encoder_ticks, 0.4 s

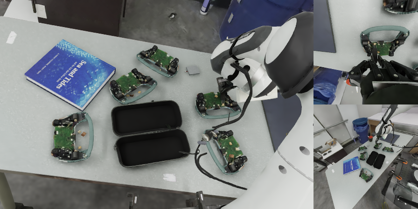R joints -36 41 9 -113 9 165 -44, 594 -285 75, 25 3 -97, -12 99 0, 18. Camera 10 199 888, 52 -23 -82, -13 -97 18
1640,2517,2154,767,2146,3930,1547,18

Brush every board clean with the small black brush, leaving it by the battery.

1613,2488,2168,718,2152,3948,1528,0
